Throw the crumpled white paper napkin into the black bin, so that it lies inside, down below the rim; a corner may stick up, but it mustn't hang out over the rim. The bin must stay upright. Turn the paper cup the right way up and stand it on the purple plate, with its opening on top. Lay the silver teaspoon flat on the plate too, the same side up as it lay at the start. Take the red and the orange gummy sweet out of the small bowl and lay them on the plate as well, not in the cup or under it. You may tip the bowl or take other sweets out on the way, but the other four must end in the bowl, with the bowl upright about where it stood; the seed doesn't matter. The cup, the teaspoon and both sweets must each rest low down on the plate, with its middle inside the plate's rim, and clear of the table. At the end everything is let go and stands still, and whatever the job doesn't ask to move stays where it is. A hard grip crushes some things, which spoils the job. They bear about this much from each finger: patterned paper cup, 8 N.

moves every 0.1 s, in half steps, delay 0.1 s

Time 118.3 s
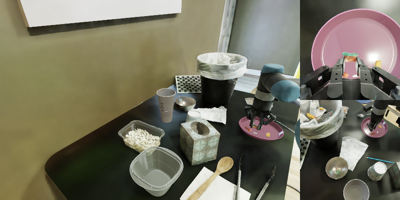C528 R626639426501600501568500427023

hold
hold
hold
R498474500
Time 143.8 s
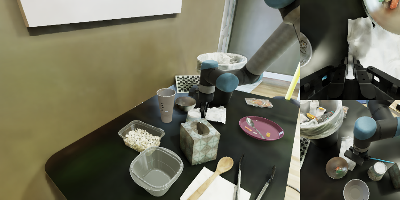C528 R568639449500600500545500589009

R503500492500500500491
R501498494500500500491
R501498494
R500498496
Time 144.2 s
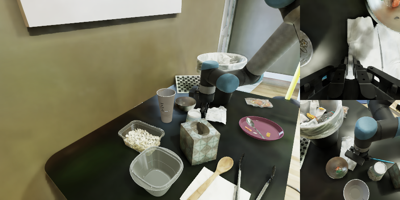C528 R568639448500600500545500589009

R500498496
hold
hold
hold
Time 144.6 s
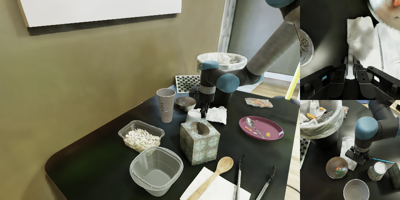C528 R568639447500600500545500589009

hold
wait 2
R518486498
R537472492
R555450492
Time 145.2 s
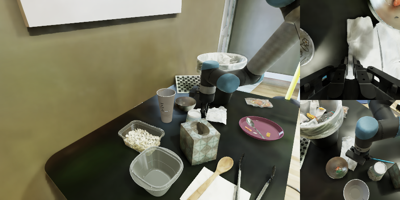C528 R568639447500600500545500589009

R565432491
R562396500
R555364510
R543336516
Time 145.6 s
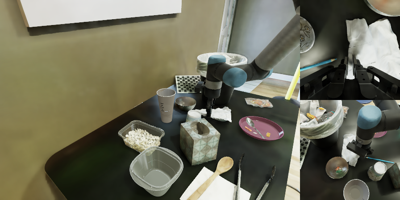C528 R576629447500600501545500589009

R534318520500496500491
R524294525504492500491
R517274526508486501491
R509256525512480501491
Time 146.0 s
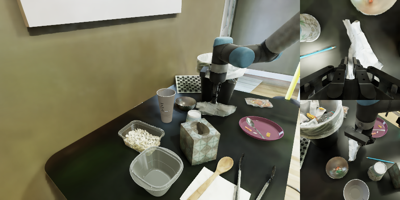C528 R579610448500600501543499590009

R506244525514476501491
R502236524514474501491
R500232522516472502491
R500230524516472502491
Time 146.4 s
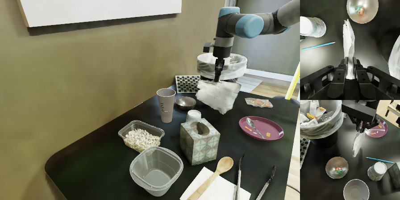C528 R579577452499600507534494594009

R499228526516472502491
R509240545518478504491
R520252562518482504491
R537286590517490506491
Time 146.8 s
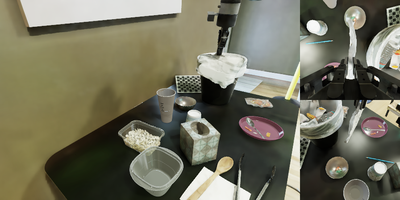C528 R579549455497599512524489596009

R551318612517498506491
R565360635517506508491
R575394654515514508491
R583422667515518510491
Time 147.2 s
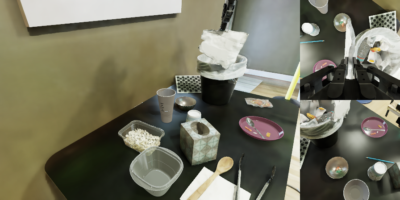C528 R585524470494598521523481595009

R589440674515522510491
R592456678513522511491
R594468681513524511491
R586504666511522509491
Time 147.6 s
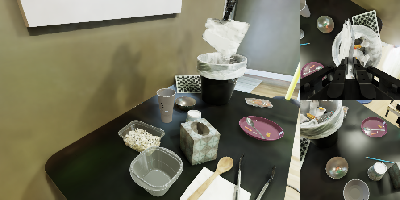C528 R594517487492596527531477592009

R577536649511520509491
R559576613507514507491
R544606583506510505491
R529626555504506502491
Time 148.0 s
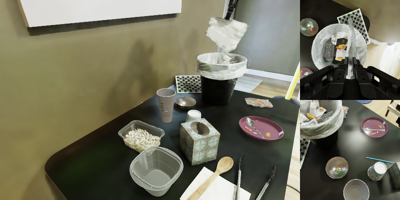C528 R603520505491594532539474588009

R521642534
R512648517
R507652507
R499650490
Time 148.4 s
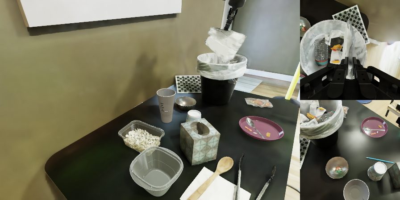C528 R605537510490594534541473587009

R492648477
R486642460
R479634450
R476626441
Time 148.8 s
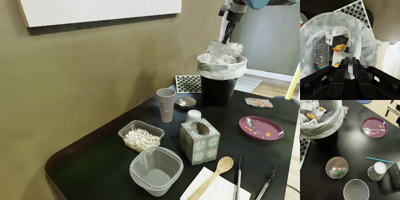C528 R604554507490594533541473587009

R476618439
R478608443
R479602448
R482592456
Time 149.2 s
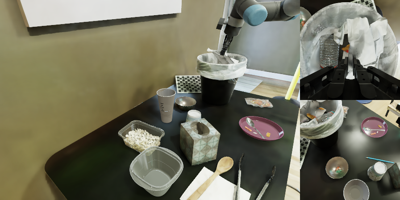C528 R601568500490594533541474587009

R486584462
R491560473
R494542481
R497526490
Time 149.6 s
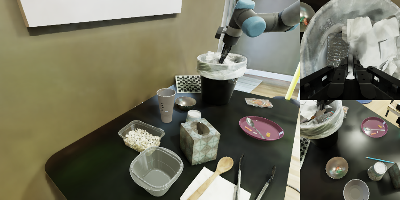C528 R599575496490594533541473587009

R499516494
R500512498
R500510498
R500508500
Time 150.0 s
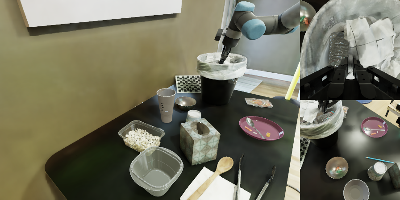C528 R599577495490594534541473587009

R500506500
R500504500
hold
hold
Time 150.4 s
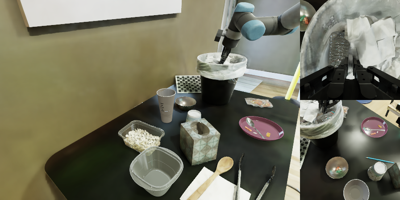C528 R599578495491594533541473587009

hold
hold
hold
hold
R500498500500500500526
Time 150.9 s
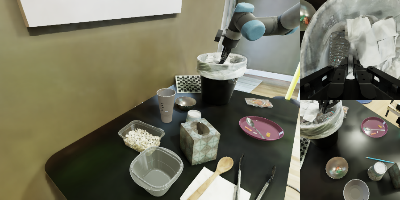C528 R599578495491594533541473587009

R500498500500500500526
R500498500500500500526
R500496500500500500526
R503470492500500500517
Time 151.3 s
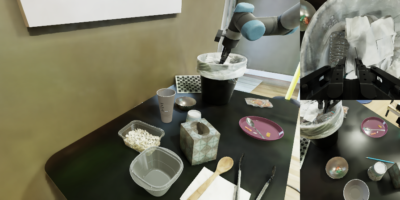C528 R599578495491594533541474587031

R506446483
R506406462500498502500
R508374444
R488384402498490516540
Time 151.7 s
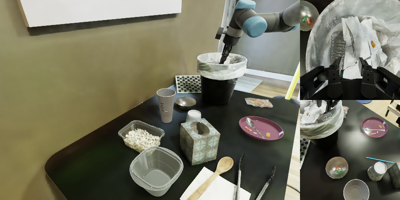C528 R599573493490594532541474587035

R469404366497482526540
R445444332494474538540
R429478308493468546540
R416504294493464552530
